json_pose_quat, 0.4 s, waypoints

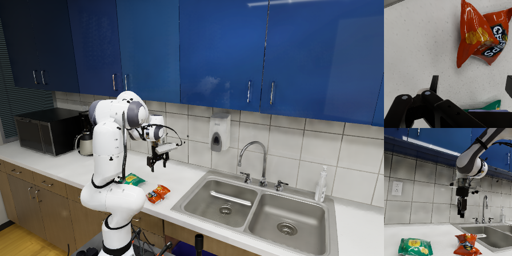R 506 145 166, 0 0 -100, -94 35 0, 84. Camera -575 -641 837, 85 44 -29, 46 -89 0
{"arm": {"position": [0.506, 0.145, 0.166], "rotation": [0.001, 0.571, -0.821, 0.000], "gripper": 0.084}}

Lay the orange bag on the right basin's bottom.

{"arm": {"position": [0.511, 0.148, 0.060], "rotation": [-0.001, 0.560, -0.829, 0.002], "gripper": 0.053}}
